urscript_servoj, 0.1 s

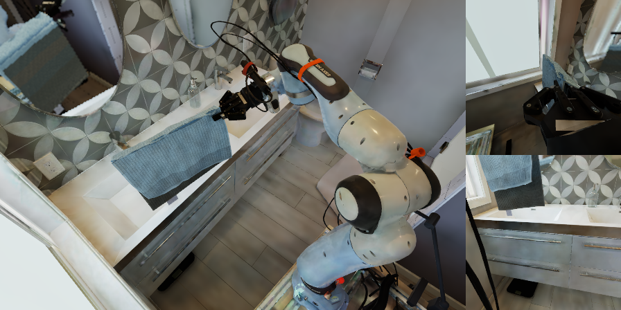R joints -9 -15 -15 -115 68 89 77, 516 27 467, 30 90 -30, 95 -31 3, 11. Camera -9 426 1043, 48 -43 -76, -67 -74 0
servoj([-0.1653, -0.2584, -0.2674, -2.0114, 1.1846, 1.5606, 1.3438])
rq_move(223)

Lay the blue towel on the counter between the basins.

servoj([-0.1765, -0.2300, -0.2677, -1.9933, 1.1815, 1.5442, 1.3594])
rq_move(254)
